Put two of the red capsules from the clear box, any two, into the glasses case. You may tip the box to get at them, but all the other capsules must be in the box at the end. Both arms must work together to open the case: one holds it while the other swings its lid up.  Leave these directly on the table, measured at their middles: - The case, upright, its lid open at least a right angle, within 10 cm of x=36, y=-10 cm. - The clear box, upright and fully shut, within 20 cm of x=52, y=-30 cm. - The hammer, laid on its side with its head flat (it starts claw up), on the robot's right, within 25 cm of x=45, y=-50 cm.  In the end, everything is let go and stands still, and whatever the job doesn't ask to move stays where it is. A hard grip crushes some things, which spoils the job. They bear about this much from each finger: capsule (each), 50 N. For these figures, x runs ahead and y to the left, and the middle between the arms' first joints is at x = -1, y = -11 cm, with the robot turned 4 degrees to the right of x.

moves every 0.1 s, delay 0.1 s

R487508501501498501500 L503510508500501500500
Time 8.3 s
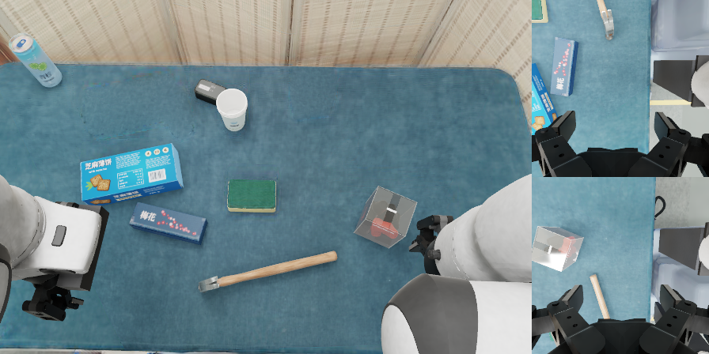C568 R554645268499600499496499400085e550557152 L433646273502600496492496400085e425557159

R474515501501496502500 L505520516501502500500
R461523501501495503500 L508531523500503500500
R465523499501496503500 L507531518499503500500
R464526499500496503500 L508536519497504501500
R463528500500496503500 L509537522498504501500
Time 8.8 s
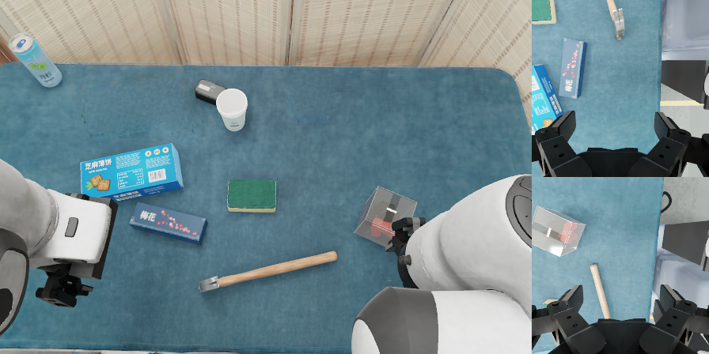C568 R545648269498600501501501400085e551557152 L434651279502600499491499400085e425555164

R458530501501496504500 L510539525498505501500
R466526501500497503500 L508531520498504500500
R465527500500497503500 L508532521498504500500
R462528501500497503500 L509532524498504500500
R457530501500496504500 L510534528499505500500
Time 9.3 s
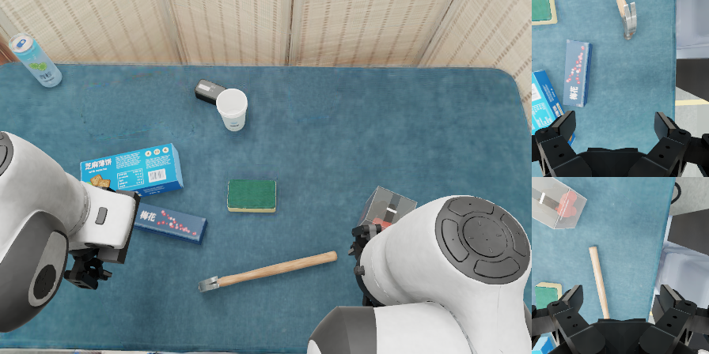C568 R533656269494600503508504400085e553556155 L437662286501600499488499401085e426551177

R465526500499497503500 L509529523498504500500
R465527499499497503500 L510531524498504501500
R463528500499497503500 L510533526498504501500
R458531500500496504500 L511536529499505500500
R466526499499497503500 L508530523499504500500
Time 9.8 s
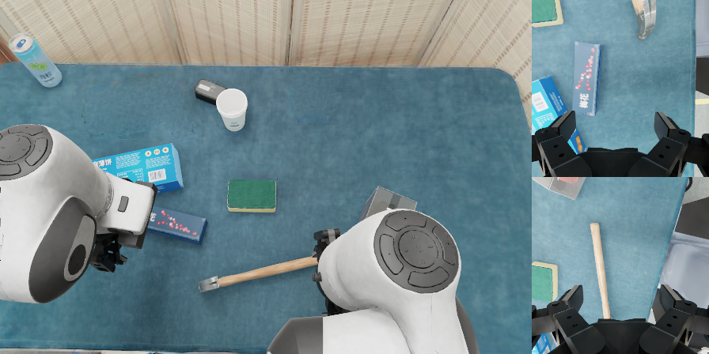C568 R520663270491599505515506401085e553554161 L439671294501600500484500401085e427550191

R465528499499497503500 L508532524498504501500
R464529500499497503500 L509533525499504501500
R459531501500496504500 L510536529499505501500
R467527500499497503500 L508531524499505501500
R467530503499497502500 L508533524499505501500
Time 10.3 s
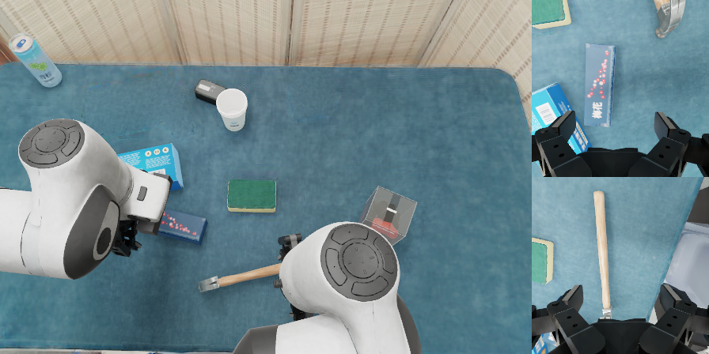C568 R507671270487599506520509402085e552551171 L442681302501600501481501402085e429551205

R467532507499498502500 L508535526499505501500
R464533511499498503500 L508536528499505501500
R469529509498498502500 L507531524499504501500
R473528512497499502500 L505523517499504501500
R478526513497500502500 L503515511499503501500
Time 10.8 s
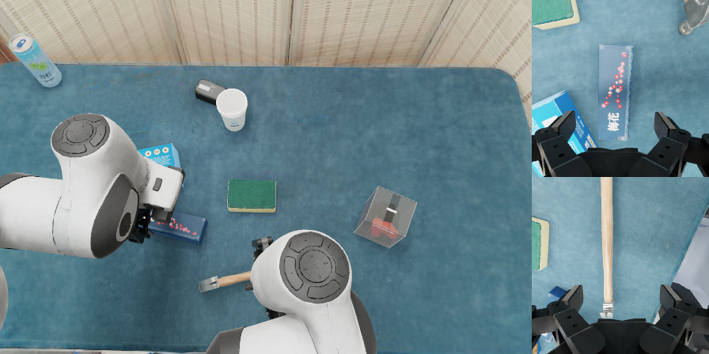C568 R498680272485599507524511404085e548550183 L444690309502600501477501403085e430554218

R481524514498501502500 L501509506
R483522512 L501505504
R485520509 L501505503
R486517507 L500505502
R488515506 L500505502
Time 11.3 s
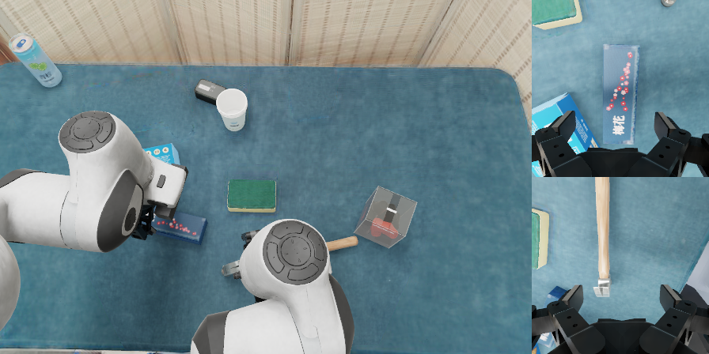C568 R493686276484599506525510404085e544550194 L445692311502600500476501403085e431555221

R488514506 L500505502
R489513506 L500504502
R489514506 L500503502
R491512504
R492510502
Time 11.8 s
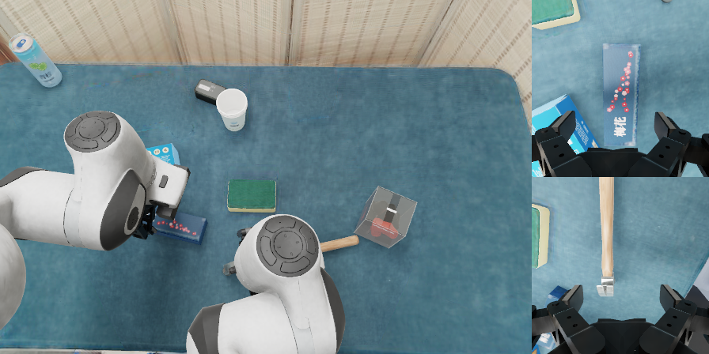C568 R491688278484598506525510404085e542551199 L445694311501600500475500403085e431556223

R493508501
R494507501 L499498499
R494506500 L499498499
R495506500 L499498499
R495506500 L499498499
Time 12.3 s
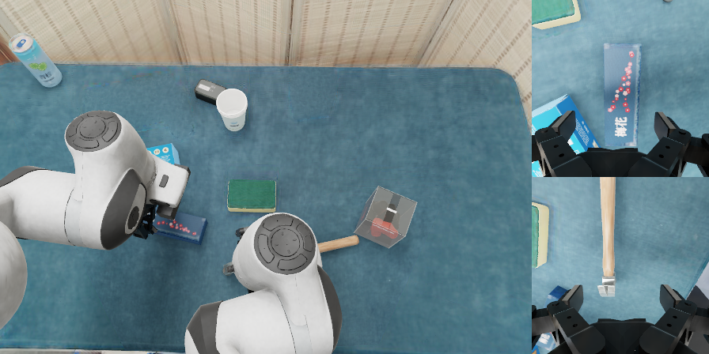C568 R490689278484598506525510404085e542551200 L445694312501600500475500403085e431556223

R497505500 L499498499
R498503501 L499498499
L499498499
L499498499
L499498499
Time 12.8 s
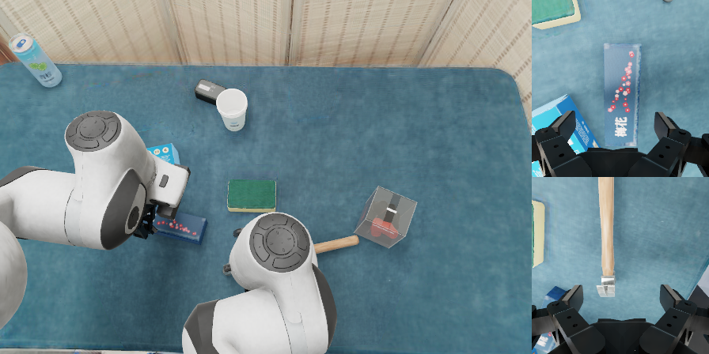C568 R489691278484599505524509403085e541552203 L445694312501600500475500403085e431556223

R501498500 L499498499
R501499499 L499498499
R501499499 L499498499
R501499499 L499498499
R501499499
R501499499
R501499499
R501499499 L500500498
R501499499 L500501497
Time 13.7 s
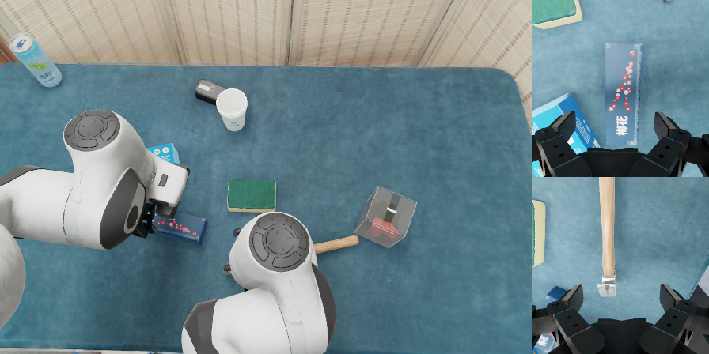C568 R489691279483599505524509403085e541552203 L445693312501600500475500403085e431556223

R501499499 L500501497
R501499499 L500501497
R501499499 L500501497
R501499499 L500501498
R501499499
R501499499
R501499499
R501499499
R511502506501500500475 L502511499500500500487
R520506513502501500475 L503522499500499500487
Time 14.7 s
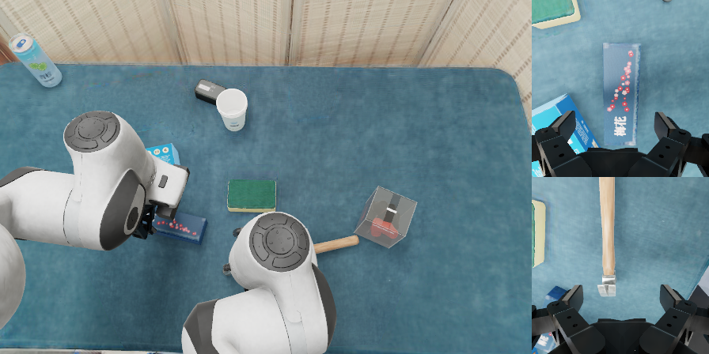C568 R489691279483598505524509403084e541552203 L444694311501600500475500403085e431556223

R528511520504501500476 L504533499500499500487
R533515524504500500491 L506542502
R523527521 L506544505
R509537517 L506542507
R499542512 L506537508
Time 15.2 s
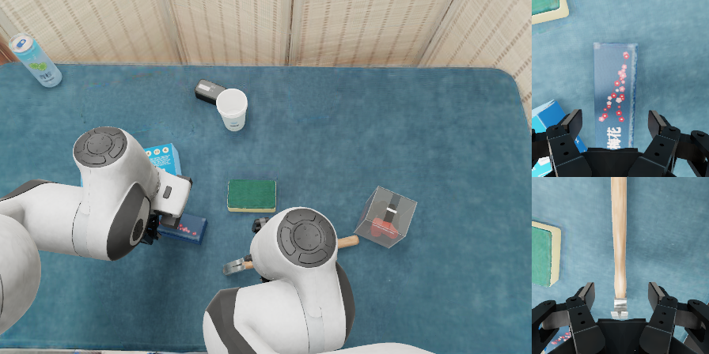C568 R497693285484598510521514403060e541553205 L445702309501600499476500403072e432558227

R493542510 L505533510
R491539511 L505529512
R489535512 L505528513
R492522508 L504519509
R496511503 L503510505
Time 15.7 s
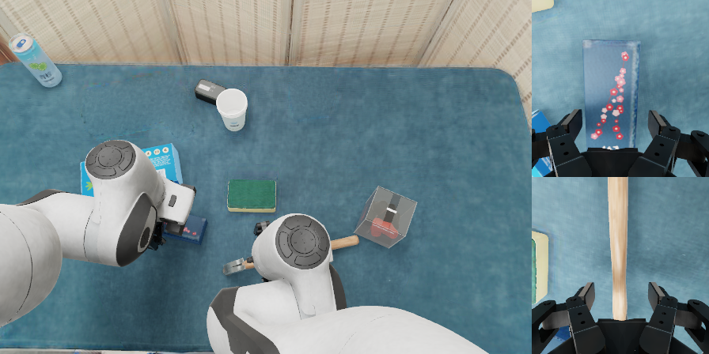C568 R497704286485598510522513403060e538556216 L445710308501600499476499403072e432561234

R497505502500499502460 L503506506501500500460
R498502503500499502460 L503505506501500500460
R499502503500499502460 L503505506501500500460
R500503503500499501460 L503505506501500500460
R501503504500499501471 L503505506501500500460
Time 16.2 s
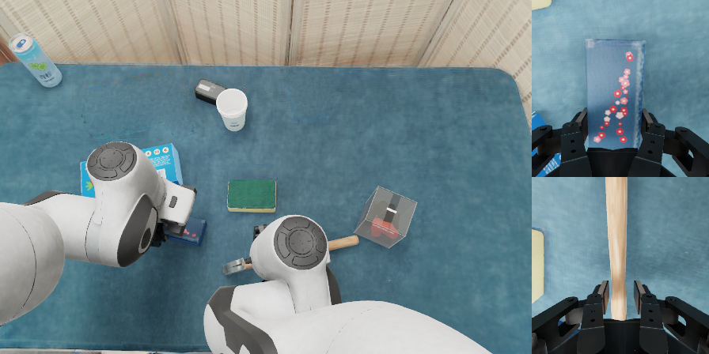C568 R496705286484598510521513403024e538557218 L445711308501600499476499403051e433561235

R501503503500499501481 L503505506501500500460
R500503503500499501484 L503505505501500501460
R500503503500499501484 L503506505
R499503502500499500484 L503505504
R499503502 L501505504
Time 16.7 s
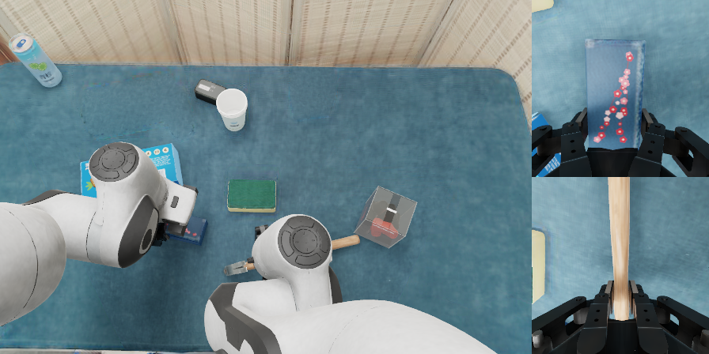C568 R497705286483598510522514403016e538557218 L445711309500600500475500403051e433561235

R498503502 L501505503
R498503502 L501505503
R498503502 L501505503
R498491493499505499490 L501505503
R499479483498510499490 L501505503
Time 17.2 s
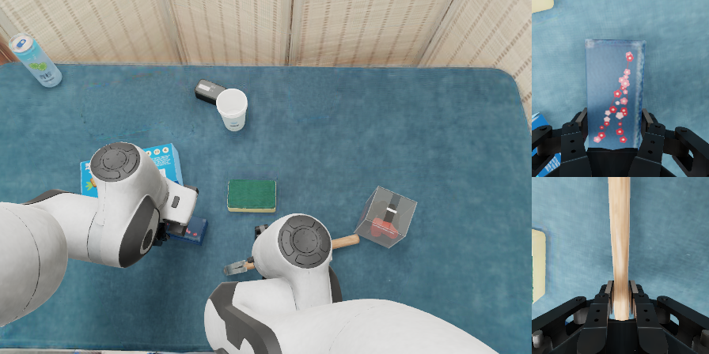C568 R497705286483598510522514403016e538557217 L446711309500600500475500403051e433562235

R499471477498512498490 L501505503
R511463471496514498490 L501505503
R524455467495514498490 L501505503
R532455469495513498490 L501505503
R543462474495511498490 L502497501
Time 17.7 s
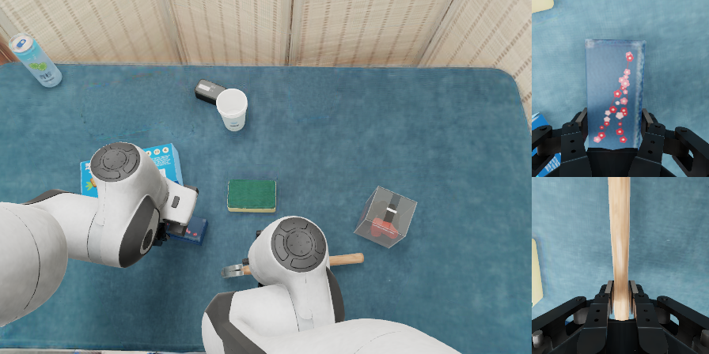C568 R497700281485599507508508401016e539555211 L446711309500600500475500403051e433562235

R550471479495509498490 L503489498
R555480482494507498490 L504480495
R545485485495505499490 L503479494
R545487486494504499490 L506473490
R545487486494504499490 L508469486
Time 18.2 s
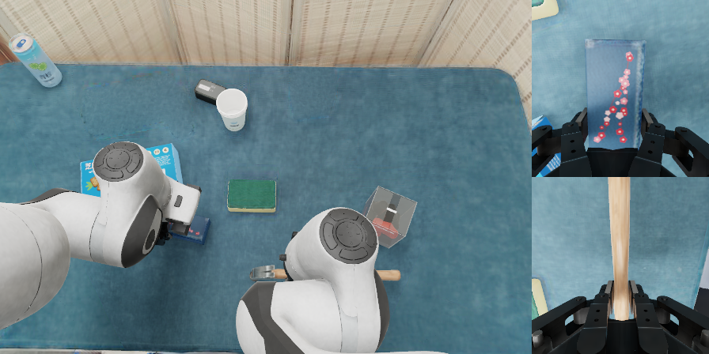C568 R512695278486599501498501400016e545551201 L447710309500600501475501403051e434561234

R549486485493504499490 L511466481
R540485486495503500490 L509470481
R541484486495503500490 L513475478499499500490
R542483486494503500490 L517480476
R546483485493503500490 L521484474
